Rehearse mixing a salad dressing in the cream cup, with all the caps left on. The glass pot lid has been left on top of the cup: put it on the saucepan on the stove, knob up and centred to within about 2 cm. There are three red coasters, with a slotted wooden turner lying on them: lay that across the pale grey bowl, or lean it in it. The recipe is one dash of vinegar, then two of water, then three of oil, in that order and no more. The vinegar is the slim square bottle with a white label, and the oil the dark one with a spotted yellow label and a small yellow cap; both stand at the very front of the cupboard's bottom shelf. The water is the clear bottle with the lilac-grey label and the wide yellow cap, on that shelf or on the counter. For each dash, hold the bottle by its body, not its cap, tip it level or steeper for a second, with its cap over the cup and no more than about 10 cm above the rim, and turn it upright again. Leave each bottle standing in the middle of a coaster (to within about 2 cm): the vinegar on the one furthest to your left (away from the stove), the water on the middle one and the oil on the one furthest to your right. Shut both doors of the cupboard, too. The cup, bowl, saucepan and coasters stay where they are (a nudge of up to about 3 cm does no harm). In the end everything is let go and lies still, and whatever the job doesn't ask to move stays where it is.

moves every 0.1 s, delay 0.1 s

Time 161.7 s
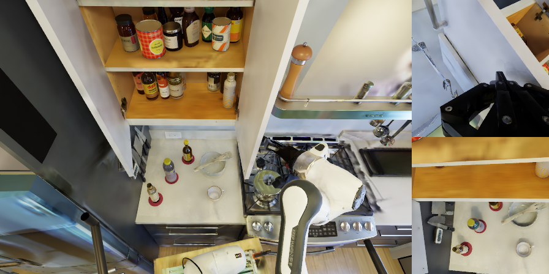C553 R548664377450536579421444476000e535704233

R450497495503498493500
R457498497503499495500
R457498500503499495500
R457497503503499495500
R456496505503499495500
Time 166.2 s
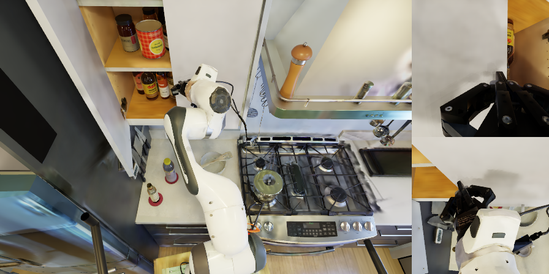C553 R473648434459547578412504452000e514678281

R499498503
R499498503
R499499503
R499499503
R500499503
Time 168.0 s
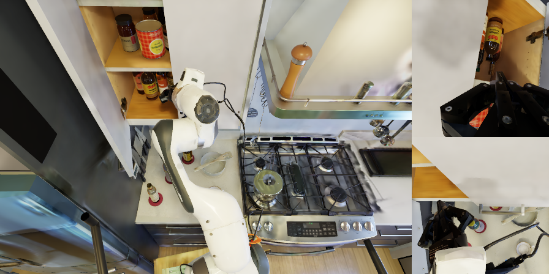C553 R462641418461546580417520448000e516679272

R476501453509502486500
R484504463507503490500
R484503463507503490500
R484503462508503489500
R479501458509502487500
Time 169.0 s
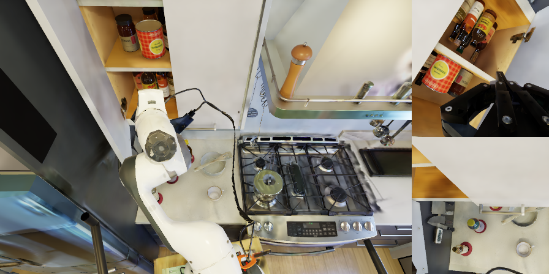C553 R443635394468540586430551450000e514683258

R485505465508503490500
R485505464509503489500
R480504459510502488500
R486505466508502490500
R485505465510502490500
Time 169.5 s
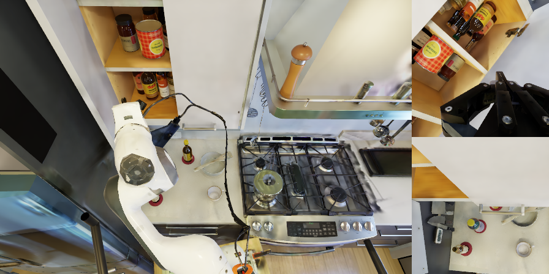C553 R434632383469535588437562453000e513685253

R484505465511502488500
R479504462513501487500
R474503460515500485500
R472503461517499484500
R478504468515499486500
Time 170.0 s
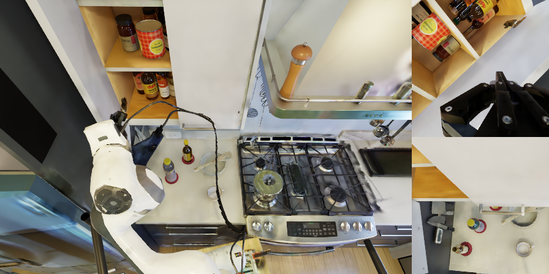C553 R424629370469527591448575460000e513687248

R477505473517499485500
R475504477519498484500
R473506486522498482500
R473508493523497481500
R476510505523498481500
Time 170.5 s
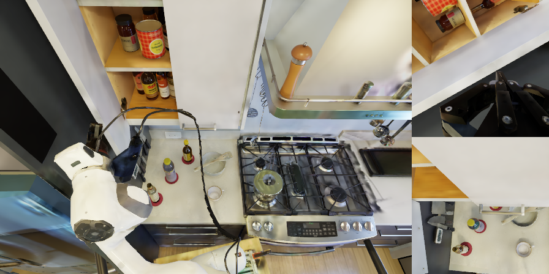C553 R412626363465512593464590475000e511688245

R479511513522498482500
R485512511516499487500
R487512513513500489500
R489511512511500491500
R489511511510500492500
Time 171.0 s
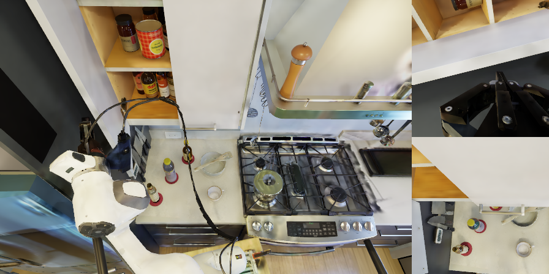C553 R407626369462499592477597492000e507688246

R489512510509501493500
R491512506507501494500
R492512504506501495500
R492512502505501495500
R492511503504501496500
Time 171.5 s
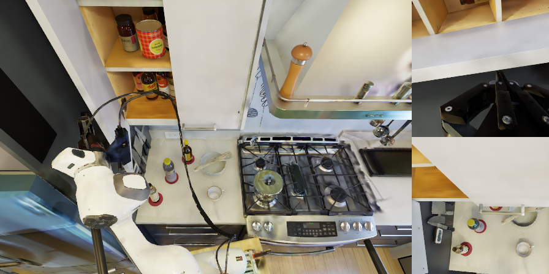C553 R405626373461495592481598498000e504687248

R492511504504501496500
R492511504504501496500
R492510502504501496500
R493509499503501497500
R493508497503501497500
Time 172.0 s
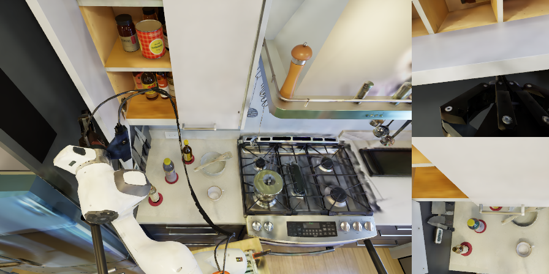C553 R404627376461494592482598499000e502687249

R493508495503501497500
R493508495503501497500
R494508495503501497500
R496507496502501498500
R499506496
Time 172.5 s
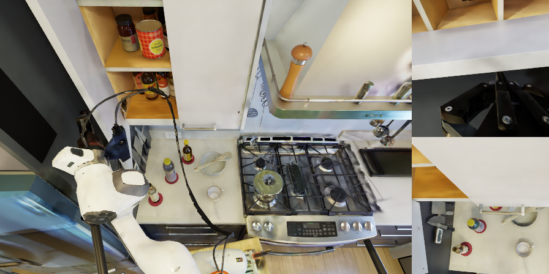C553 R402628376461493592485599501000e501687249

R502504497
R504504497
R504503498
R503502498
R502501499
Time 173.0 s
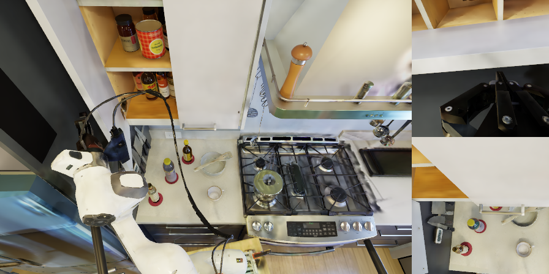C553 R402629375462493592485599502000e500687248

hold
hold
hold
hold
hold
hold
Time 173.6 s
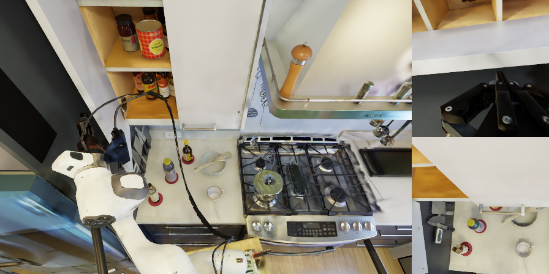C553 R403629375462493592484599502000e501688247

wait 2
R507501501
R515503502499501499500
R527505504
R535508504498502498500
R542510505498503497500
R545512507497503496500
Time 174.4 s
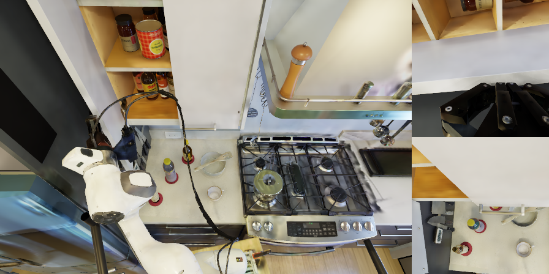C553 R412629378464493593483599501000e504688247

R540512507498503496500
R540513510497503496500
R540514513497503496500
R541515515497503496500
R541515519497503496500
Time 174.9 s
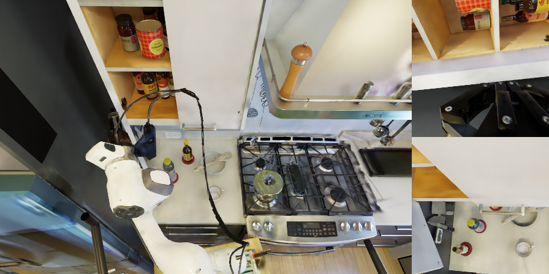C553 R427632383468496595484599499000e510689245

R541515522497502496500
R539515523497502496500
R536515527496502495500
R533514530496502495500
R530513532496502495500
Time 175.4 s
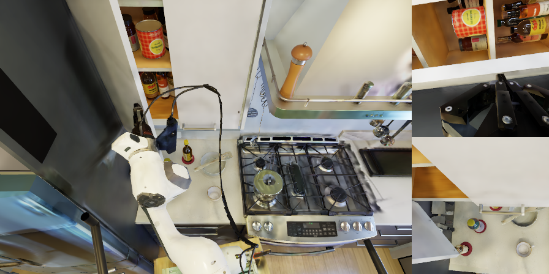C553 R443635393473499596486599497000e514688247

R526513537496501496500
R524513540497501496500
R521512542497501496500
R518511545497501496500
R516509547497502495500
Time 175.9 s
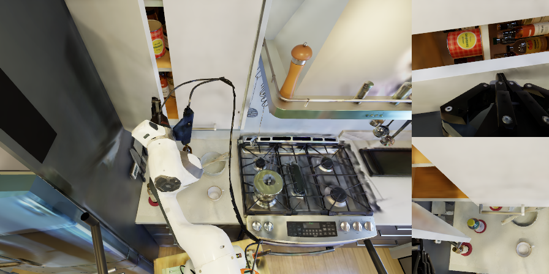C553 R455640406477503597486599493000e515685252

R513506545497501495500
R511504548497502495500
R508502549498502496500
R503500540498501496500
R501500538499501496500
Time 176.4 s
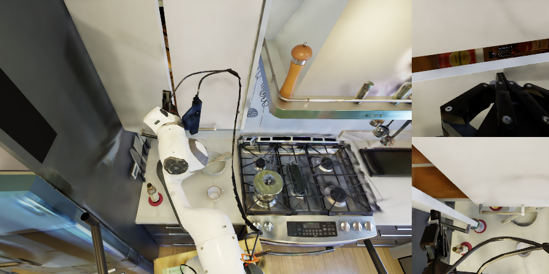C553 R461644420481508598488599490000e514682261

R500499535499501496500
R499498530499500496500
R499498528500500496500
R498498526500500496500
R497498522500500496500
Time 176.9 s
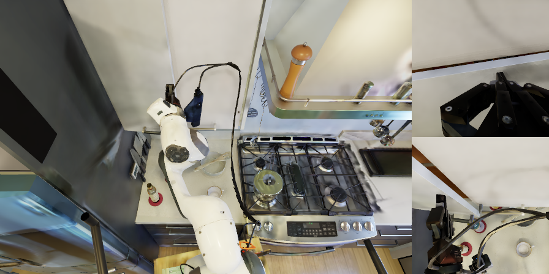C553 R462645428482509598488599489000e512680268

R496498520500500496500
R496498519500500496500
R496497515500500496500
R496498515500500496500
R496498514500500496500
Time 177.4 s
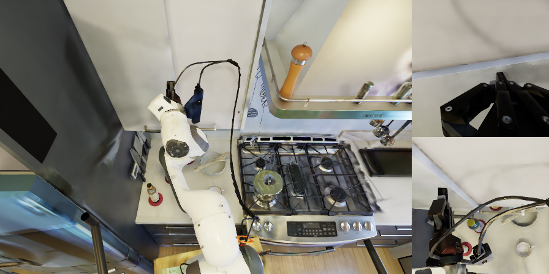C553 R463645432483509598488599488000e512679271

R496498514500500497500
R496498514500500497500
R496498513500500497500
R495498512500500497500
R495498510500499497500
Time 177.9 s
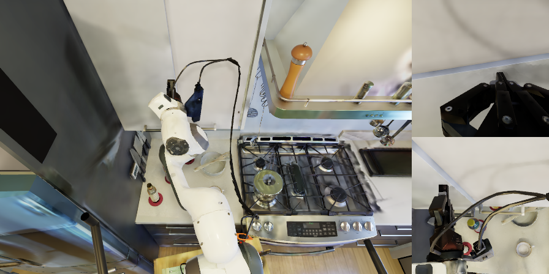C553 R463645434483510598489599488000e511679273

R495498509500499497500
R495498508500499497500
R494498508500499497500
R495498507
R495499506
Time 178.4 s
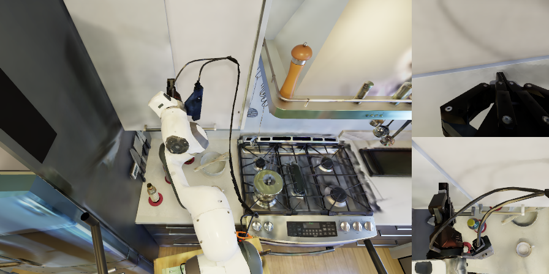C553 R463645435483510598490599489000e511678274

R496499504
R496501503
R500500500500500500500
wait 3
R500500488
R499500475
R499500461500500500540
R498502452500500500540
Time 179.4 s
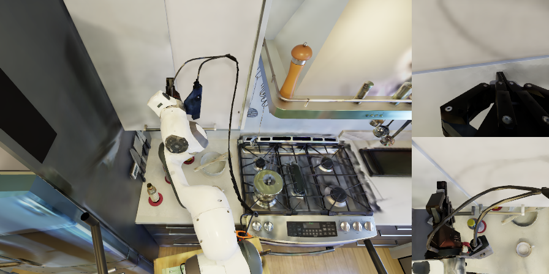C553 R462642433483508598491599490002e511679272

R500507448499501500540
R502512458497501500540
R503515462497502500540
R504516467497502500540
R503516470497502500540
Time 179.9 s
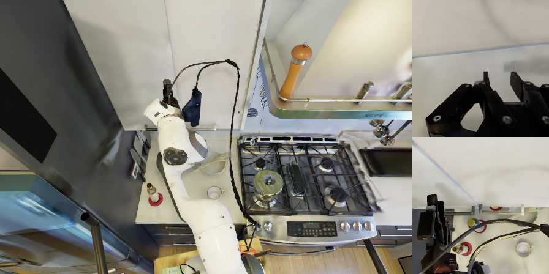C553 R461640422482506598492599492049e513681264

R503515472496502501539
R503515474497502501530
R503514477497501501521
R502514479497501501512
R502514479497502501500
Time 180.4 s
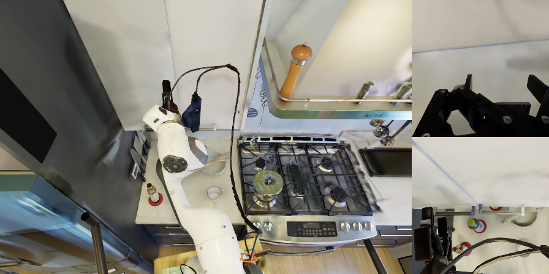C553 R461641417482507598492599492088e514682259

R503513479497502501500
R503513480497502501500
R503513482497502501500
R503513485497502501500
R502514487497501501500
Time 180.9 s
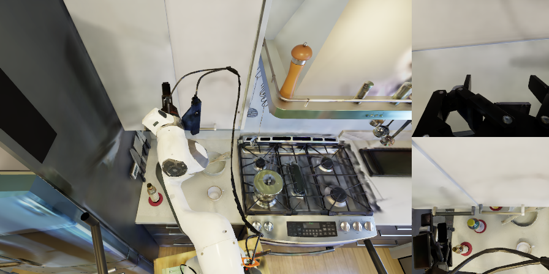C553 R462641414482507598493599492088e515683257

R502513488497501502500
R502513489497501502500
R502510489497501502500
R502507492
R501504495
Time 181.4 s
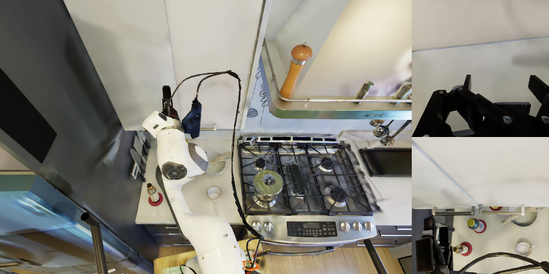C553 R462644412483509598492599489088e516684255

R501501499
hold
R500499503
R500499503
R499499503
R499499503
R500499503
R500499503
R500498502
R500498502
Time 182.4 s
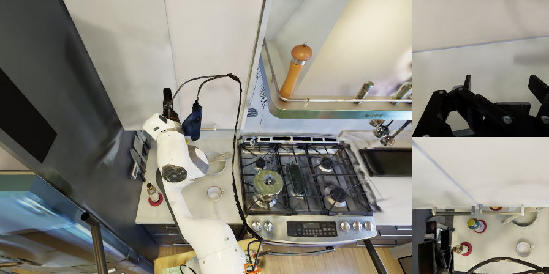C553 R462645411483510598491599488088e516685254

R500497502
R500497501
R499497501
R499497501
R499497501
R499498501
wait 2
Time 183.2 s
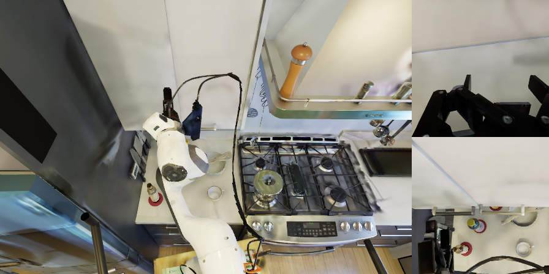C553 R462644411483510598491599489088e516685254

hold
hold
hold
hold
hold
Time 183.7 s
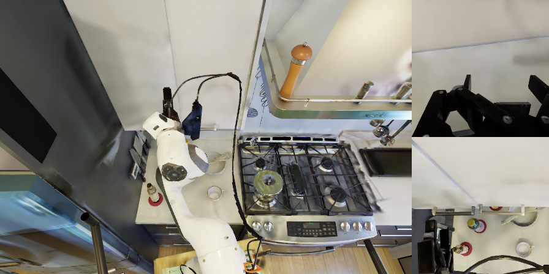C553 R462644411483510598491599489088e516684254

done
